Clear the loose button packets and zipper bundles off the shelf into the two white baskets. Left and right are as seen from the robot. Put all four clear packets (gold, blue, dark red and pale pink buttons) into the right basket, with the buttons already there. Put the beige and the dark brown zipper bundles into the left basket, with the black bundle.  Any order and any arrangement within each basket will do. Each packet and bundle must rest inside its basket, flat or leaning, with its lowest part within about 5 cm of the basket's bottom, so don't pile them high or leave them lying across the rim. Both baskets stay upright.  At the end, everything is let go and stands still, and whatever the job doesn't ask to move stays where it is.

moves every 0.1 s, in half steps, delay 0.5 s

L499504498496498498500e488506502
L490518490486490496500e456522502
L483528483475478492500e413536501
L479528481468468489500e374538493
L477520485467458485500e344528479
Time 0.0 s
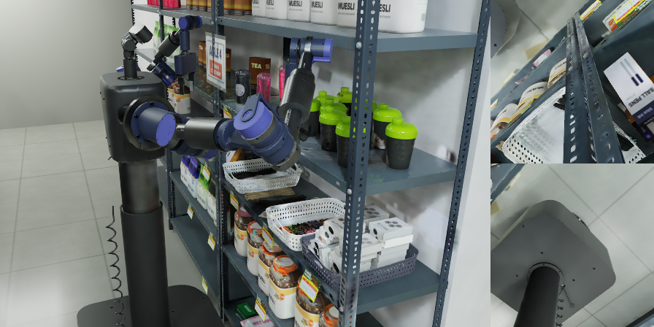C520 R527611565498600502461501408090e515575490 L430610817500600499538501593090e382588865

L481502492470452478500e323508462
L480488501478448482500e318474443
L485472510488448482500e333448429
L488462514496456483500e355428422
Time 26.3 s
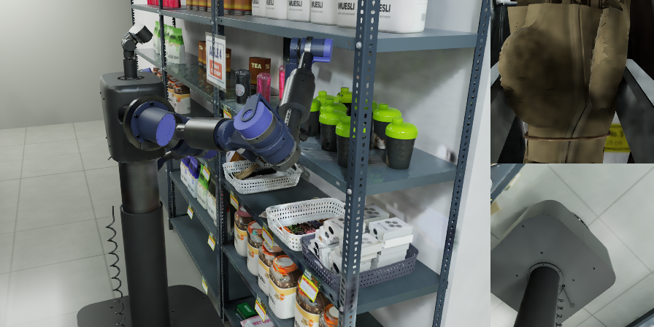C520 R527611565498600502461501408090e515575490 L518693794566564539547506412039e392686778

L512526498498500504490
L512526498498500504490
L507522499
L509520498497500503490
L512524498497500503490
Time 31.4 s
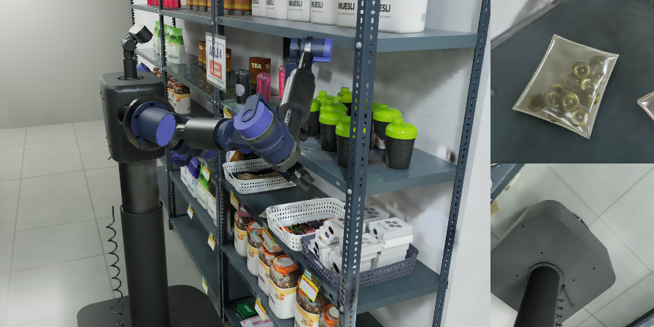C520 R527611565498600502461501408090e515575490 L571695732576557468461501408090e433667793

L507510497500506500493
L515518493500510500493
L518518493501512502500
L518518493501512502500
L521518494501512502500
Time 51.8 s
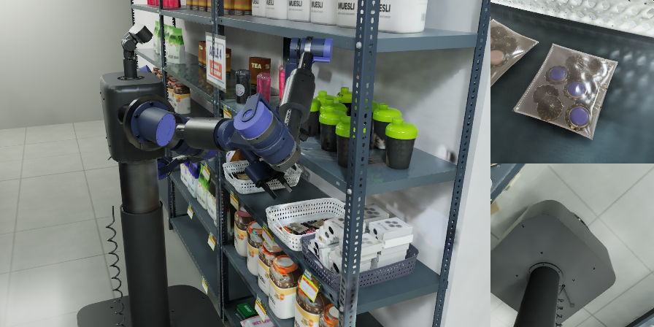C520 R527611565498600502461501408090e515575490 L539697710558550436426500433090e411682764

L516518487505520503500e557478552
L512512493504514502500e541482551
L513514497505514503495
L515516490505518503495
L517516486507520502500
L512510493504514502500e542476523
L509510492504512502495e538476521
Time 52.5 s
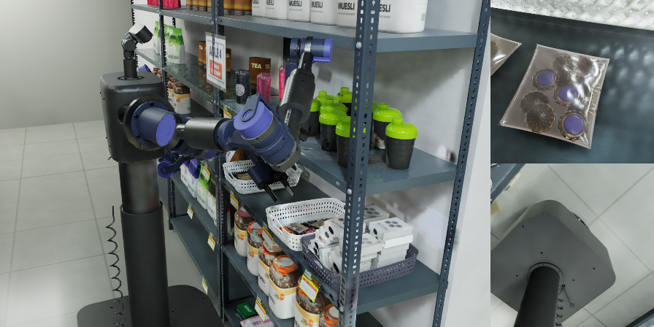C520 R527611565498600502461501408090e515575490 L541700708550553432419501442087e418679769

L511520491505514503495
L511522488505514503500
L513520487505512503500
L510516490505510503500
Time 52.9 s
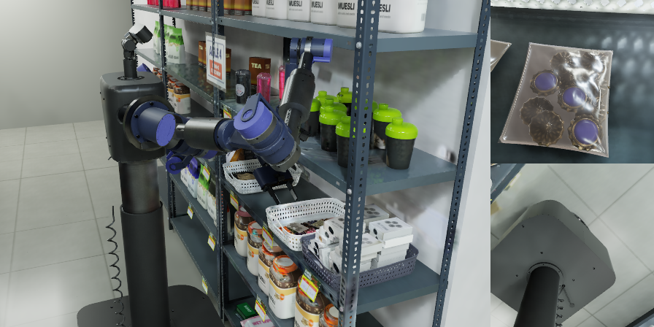C520 R527611565498600502461501408090e515575490 L544703705539557428412502453083e428675773

L505514493504506502500
L501518494504502502500
L501514494e503496510
L500508497e503496513
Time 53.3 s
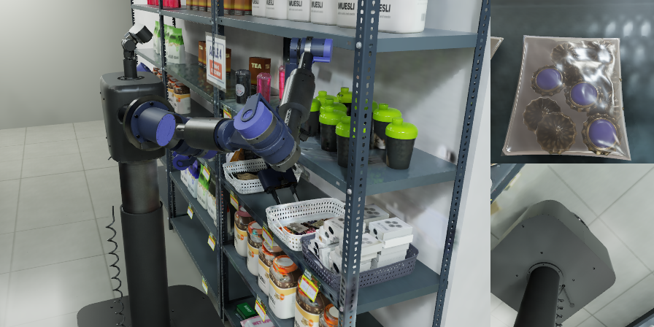C520 R527611565498600502461501408090e515575490 L546708704531561427408501462079e435670775

L499506498
L500506500
L500504500503500500460
L500502500503500500460
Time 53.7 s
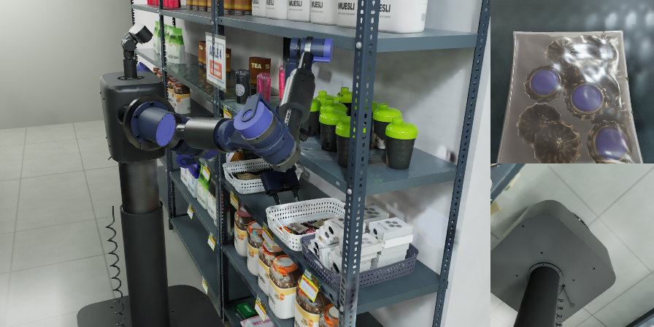C520 R527611565498600502461501408090e515575490 L546710701528563427406501465079e438667775

L500500500500500500500
L500500500500500500504
L500504500
hold
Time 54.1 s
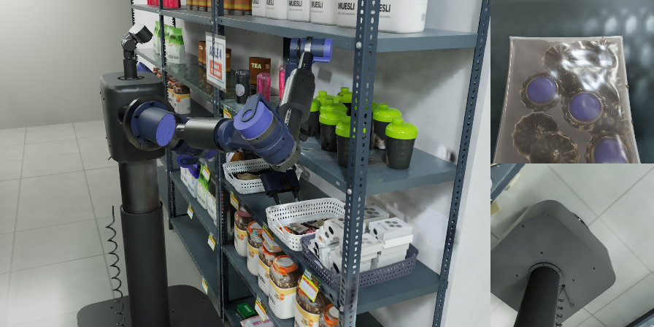C520 R527611565498600502461501408090e515575490 L546710701528562427406500465062e439667776

hold
L498502501
L500504503
L501502502502500499460
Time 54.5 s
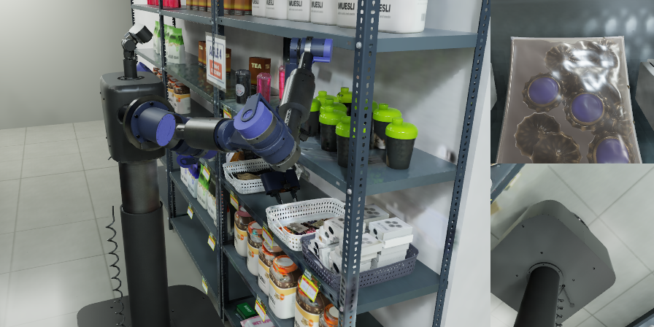C520 R527611565498600502461501408090e515575490 L546710701528563427407501464063e439667775

L500500500502500499460
L500502500500500500460
L500502500500500500460
L500500500500500500460
L503488500499500498490
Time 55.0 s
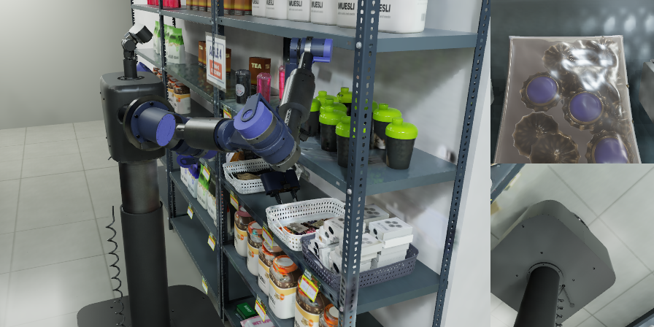C520 R527611565498600502461501408090e515575490 L546711701528563427406501465058e439667775

L506478501496500498490
L503454497488498494490
L501434494481494492490
L492430493478492492490
